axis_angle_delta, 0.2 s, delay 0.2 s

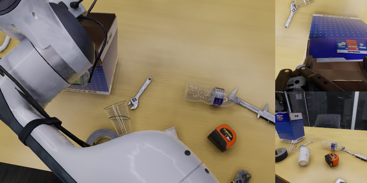R 502 459 363, 23 4 -97, -17 99 0, 88. Camera 219 216 989, 33 7 -94, 21 -98 0

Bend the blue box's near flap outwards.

position: 1.4 2.8 0.5; rotation: 0.40 -0.62 -0.67 0.7
